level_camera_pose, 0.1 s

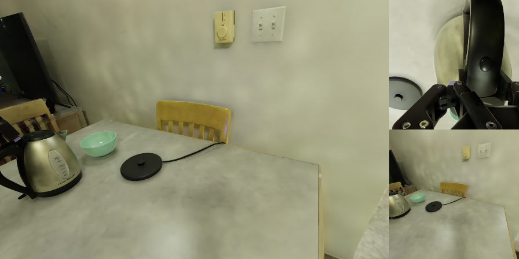R -561 258 503, 13 96 24, -86 -1 51, 44. Camera 460, -3 45 89, 100 8 0
R360565376513596524414499551044

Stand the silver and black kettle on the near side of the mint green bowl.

R360565377514596526413500549004
